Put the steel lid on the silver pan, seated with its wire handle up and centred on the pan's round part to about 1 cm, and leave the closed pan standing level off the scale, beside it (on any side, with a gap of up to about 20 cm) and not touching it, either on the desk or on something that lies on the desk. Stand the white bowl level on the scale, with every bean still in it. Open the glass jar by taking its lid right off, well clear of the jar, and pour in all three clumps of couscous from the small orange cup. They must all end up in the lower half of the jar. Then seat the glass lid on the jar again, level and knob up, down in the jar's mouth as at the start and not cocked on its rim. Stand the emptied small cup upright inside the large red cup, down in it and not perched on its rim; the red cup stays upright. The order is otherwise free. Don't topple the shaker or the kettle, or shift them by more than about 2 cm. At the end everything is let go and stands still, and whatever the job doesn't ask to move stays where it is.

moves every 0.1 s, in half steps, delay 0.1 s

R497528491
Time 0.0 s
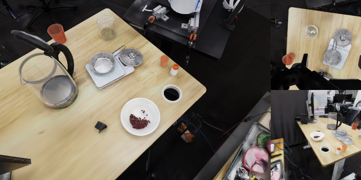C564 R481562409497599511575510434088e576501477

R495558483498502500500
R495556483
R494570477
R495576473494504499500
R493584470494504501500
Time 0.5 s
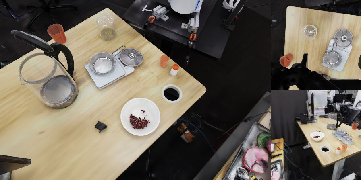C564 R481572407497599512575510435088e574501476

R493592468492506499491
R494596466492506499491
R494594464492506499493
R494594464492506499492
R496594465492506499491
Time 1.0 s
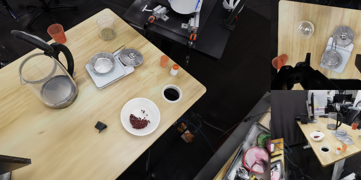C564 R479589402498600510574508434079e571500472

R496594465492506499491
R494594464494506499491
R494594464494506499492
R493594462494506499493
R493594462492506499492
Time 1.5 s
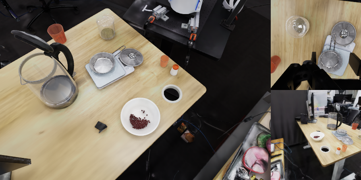C564 R478607397498600507574506433062e565499465

R492596464492506499491
R492594466494506499493
R492594466494506499491
R490594464494506499491
R490594464494504499493
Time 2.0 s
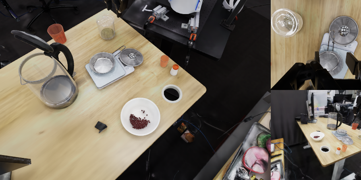C564 R477623392499600505572504431048e558499456

R490596466494504499500
R490592468494502499500
R489582472
R488568476
R489542480
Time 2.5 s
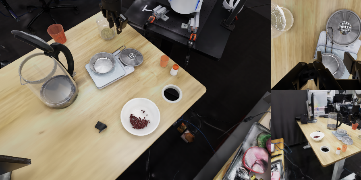C564 R477641387500600503570502429044e549501444

R487530479496500501500
R487524479
R488522477
R489522480
R489522480
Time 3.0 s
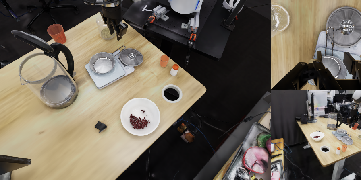C564 R476646386500600502570501428044e546503439

R489520480
R489520480
R489518480496500499500
R489514482
R489508484
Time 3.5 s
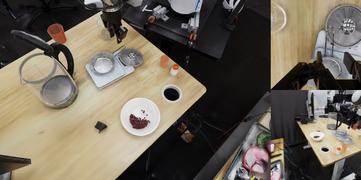C564 R476650384500600502569501428044e544505436

R488504486
R490500486
R490498486
R492498488
R495500493
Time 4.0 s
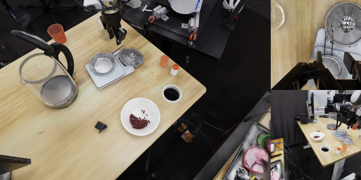C564 R475651383500600501570500428044e543505435

hold
hold
hold
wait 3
R500526500
R500552500
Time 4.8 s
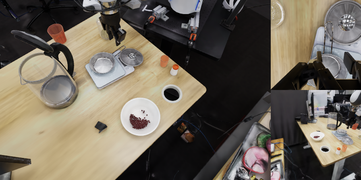C564 R475651382500600500570500428044e542506433

R500572500
R502578502
R500572502
R496556499
R494542499
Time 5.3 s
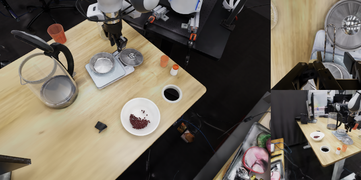C564 R476663382500600500570500428044e537510427

R494532497
R494526499
R496522497
R496520499
R496520499
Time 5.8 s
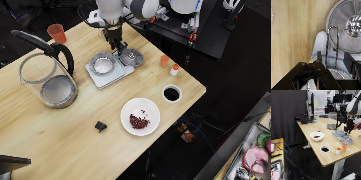C564 R475669382500600500570500428044e534514423

R496520499
R496514499
R496510499
R498504500
hold
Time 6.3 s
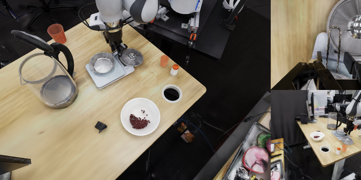C564 R475671382500600501570500428044e532515422

hold
hold
R498498500500500500460
R498498500500500500460
R500500500500500500460
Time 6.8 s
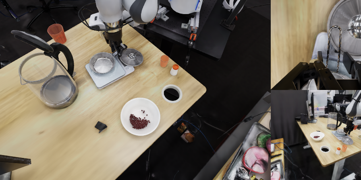C564 R475671382500600500570500428037e532515421

R500500500500498500469
R502500500500498500477
R502500500500500500477
R502500500500500500477
hold
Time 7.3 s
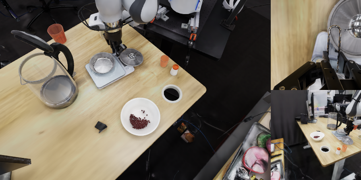C564 R475671382500600500570500429023e533515422

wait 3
R507474497500504500490
R511446494500506500490
R534432480500514500490
R559424468500520500490
R580424463502522498490
R571440478502518498490
R575452481504520499490
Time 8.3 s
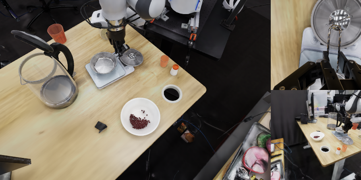C564 R482662374500600498564499423023e539511424

R575460481504522499490
R584462474504524499490
R568468482504518499490
R573470480504520499490
R575474479504522499490
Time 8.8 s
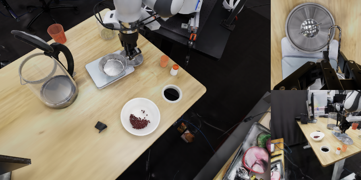C564 R493659367500600499556499417023e545508425

R582476472504524499490
R569478480504520499490
R571484478504520499490
R573490477504522499490
R583494470504524501490
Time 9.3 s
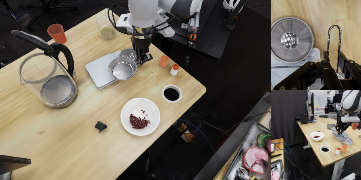C564 R506658359500600499545499411023e550508425

R567494477504518501490
R567506475504520501490
R565518475502522500490
R569530468504524501490
R554528473502520502490
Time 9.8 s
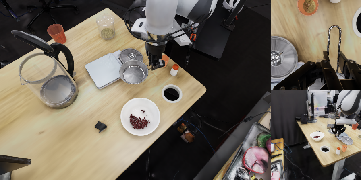C564 R519659353501600499534499406023e553508422

R543546473502520502490
R531556473502520502490
R525562474502522502490
R523560474502520500490
R518548477502516500490
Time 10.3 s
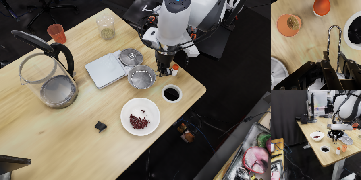C564 R526668350500600500525500403023e554512415

R511540482500514500490
R505532485500512502490
R502528488500510502490
R502524490500508502490
R502522490500508502490
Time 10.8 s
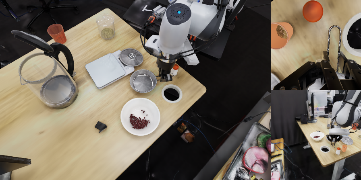C564 R528674348500600500521500402023e554516409

R502522490500508500490
R501522492500508500490
R501520492500508500490
R499514492500506500490
R499508494
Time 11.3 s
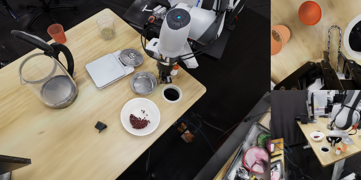C564 R528678348500600500520500402023e554519406

R499504494
R499504496
R499504496
R499504496
R499504496
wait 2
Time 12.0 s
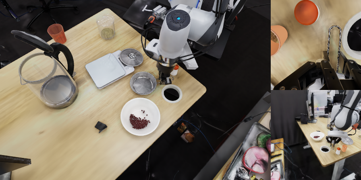C564 R528678347500600500518500402023e554519406

hold
hold
hold
R502502502502500500521
R502502502502500500521
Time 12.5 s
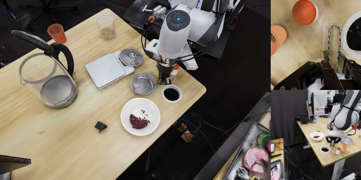C564 R528678347500600500517500401023e554519405

R502502502502500500521
R502500502502500500514
R500494498
R500490498
R500490500
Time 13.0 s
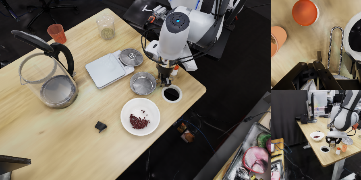C564 R528680347500600500517500401045e553520404

R502492502
R501492504
R501492504
R499492504
R499492504
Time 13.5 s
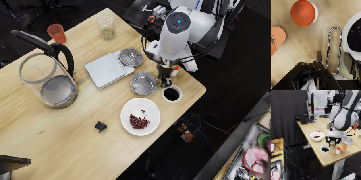C564 R528679347500600501517501401045e554520405

R499466504498502500500
R499442504
R486410524497518504500
R472388546495534507500
R459400568495540507500
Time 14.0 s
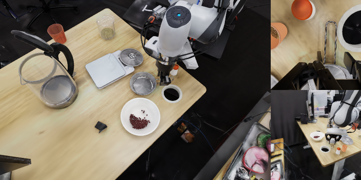C564 R525670347498600500509500400045e555515411

R457422582495540507500
R454444587495538505500
R452464589495536505492
R450476585495536505493
R447480580493536507494
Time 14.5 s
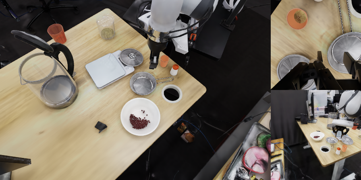C564 R515659360494600499486498401040e556507424

R464486553493524505500
R465490551491524506500
R463492548491524506500
R457494549490526508500
R461496546491522506500
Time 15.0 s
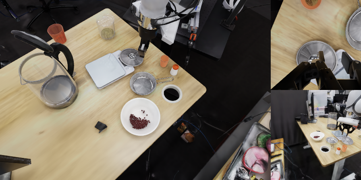C564 R505657373491600500466497406037e554504431

R467496537491518506500
R475496528491514504500
R478498522491512504500
R481498517493510505500
R481498513493508505500
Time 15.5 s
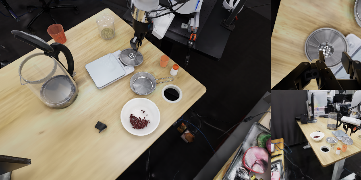C564 R499657380489599499456495410037e553503434

R482496511493508505500
R484496509493506505500
R484496509493506505500
R486498508493504505500
R491498503491502504500
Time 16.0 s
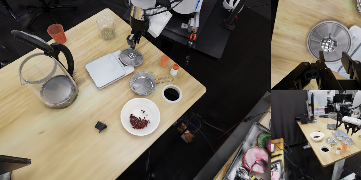C564 R497657383488599500451494413037e552503435

R494498499493500503500
R496496497493500503500
R497496495493500503500
R497496495493498503500
R497496495493498503500
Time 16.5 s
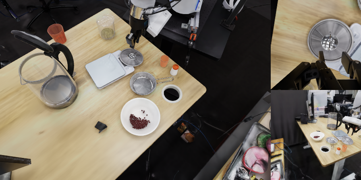C564 R496657383487599499450493414037e552503435

R496498497
hold
hold
hold
hold
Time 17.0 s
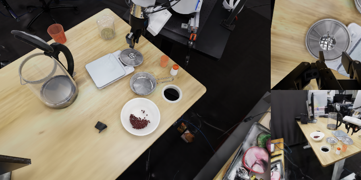C564 R496657383486599497450490414037e552503435

hold
hold
hold
hold
hold
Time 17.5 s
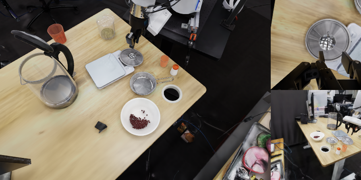C564 R496656383486599496451490413037e552503435

hold
R496524499
R492548499
R490568500
R485578503504498501500
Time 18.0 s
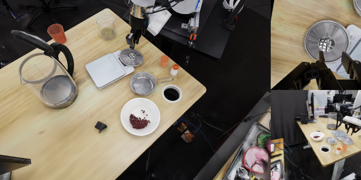C564 R496658382487599495451489413037e551504433

R483578503506498501500
R482568499
R481556493
R483548491
R485542491
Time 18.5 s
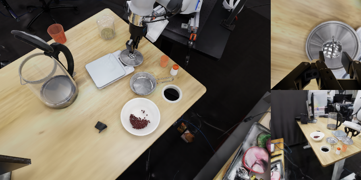C564 R495668383487599496453490412037e546509424

R487540492
R489538492
R489538492
R491536494
R491530494
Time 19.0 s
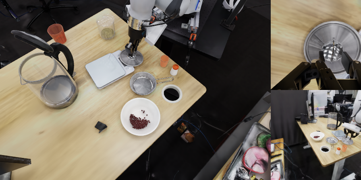C564 R494671383487599496453490412037e543511420

R493526495
R493522495
R493518495
R495518495
R495518495
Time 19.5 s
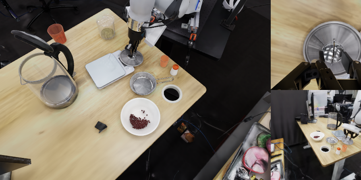C564 R494673383487599496453490412037e542513419

R495516495
R496512497
R498508498
hold
hold
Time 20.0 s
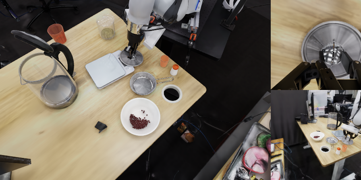C564 R493676382487599497452491413037e541514417

R502496500
R502496500
R502496500
R502496500
R502496500
R502496500
R502496500
R502496500
R502496500
R502496502
R502496502
R502496502
R502496502
R501498504
R501498504
R501500504
R501500504
hold
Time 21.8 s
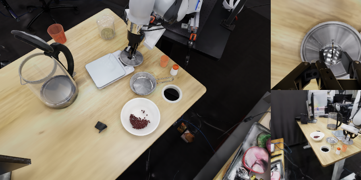C564 R493675382486599497452490413037e541514417

hold
hold
hold
R500500500500498500463
R500500500500498500463
R500500500500500500466
